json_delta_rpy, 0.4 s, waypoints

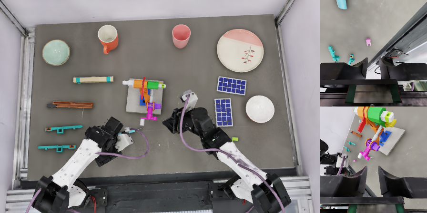R 275 -55 155, 54 68 -49, 43 -73 -53, 34. L 148 225 86, -10 5 -99, -88 -47 6, 37. Camera -14 -11 1441, 26 -1 -97, -5 -100 0

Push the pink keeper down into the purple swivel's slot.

{"right": {"position": {"x": -5.3, "y": -7.7, "z": -12.8}, "rotation": {"roll": 1.9, "pitch": -1.2, "yaw": 3.5}, "grip": 0.40}, "left": {"position": {"x": 29.4, "y": -17.4, "z": -27.7}, "rotation": {"roll": -3.3, "pitch": -7.9, "yaw": 0.9}, "grip": 0.43}}
